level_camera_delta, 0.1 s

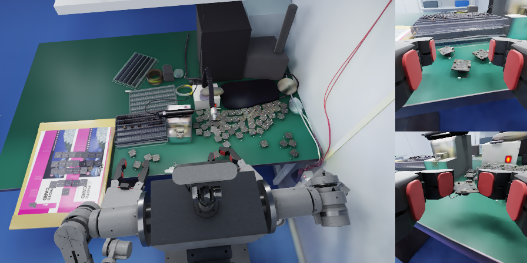R 64 1208 559, -56 19 81, 83 12 55, 16. L -374 1225 510, 8 25 97, 99 6 -10, 106. Camera 1284, -2 87 50, 100 2 0

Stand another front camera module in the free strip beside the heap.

R511501505499504500491 L500500500500500500500
